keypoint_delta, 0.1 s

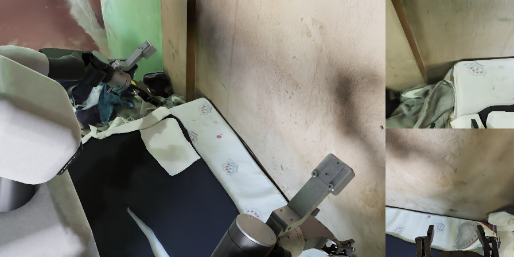R 238 669 412, 66 59 47, 58 0 -81, 70. L -125 995 1119, 62 72 31, 44 0 -90, 61. Camera 1048, 0 72 70, 100 0 0

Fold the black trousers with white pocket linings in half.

L497509503503494505507495497
